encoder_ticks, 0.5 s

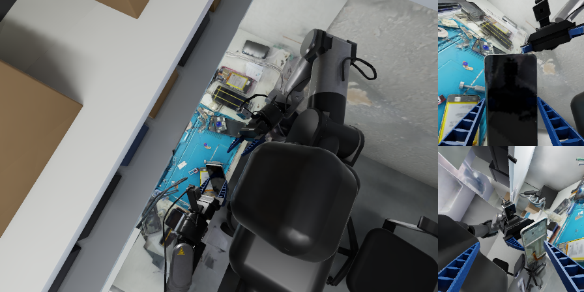R joints -33 -85 102 -113 147 71 146, 166 -120 195, 30 94 17, 50 0 -87, 98. L joints -19 72 -52 -133 -65 -26 -51, 183 11 133, 1 -92 -40, -80 -25 55, 76. Camera 180 -3 940, 7 -14 -99, -89 -45 0
1676,1077,3204,762,3721,2857,3705,98,1828,2873,1460,533,1305,1753,1470,76

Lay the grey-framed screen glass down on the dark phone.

1685,1090,3202,749,3705,2844,3676,98,1987,2778,1560,566,1462,1728,1615,66
